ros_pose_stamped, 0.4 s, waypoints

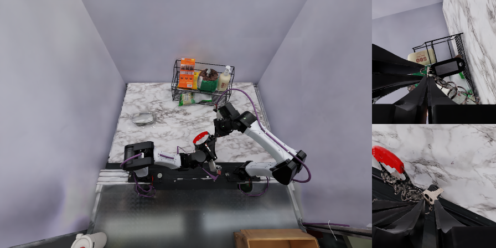R 192 -126 191, 28 33 -90, 35 -91 -23, 12. L 157 -110 172, 55 -81 -20, 1 24 -97, 1. Camera -162 59 956, 49 -1 -87, -1 -100 1
right_pose: {position: {x: 0.1922, y: -0.1255, z: 0.1910}, orientation: {x: -0.962, y: -0.154, z: -0.171, w: 0.146}}
right_gripper: {position: 0.0120}
left_pose: {position: {x: 0.1573, y: -0.1104, z: 0.1717}, orientation: {x: -0.172, y: 0.754, z: -0.591, w: 0.228}}
left_gripper: {position: 0.0014}

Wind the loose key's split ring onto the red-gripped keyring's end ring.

right_pose: {position: {x: 0.1923, y: -0.1256, z: 0.1910}, orientation: {x: -0.962, y: -0.154, z: -0.171, w: 0.146}}
right_gripper: {position: 0.0000}
left_pose: {position: {x: 0.1572, y: -0.1106, z: 0.1715}, orientation: {x: -0.172, y: 0.754, z: -0.591, w: 0.228}}
left_gripper: {position: 0.0000}
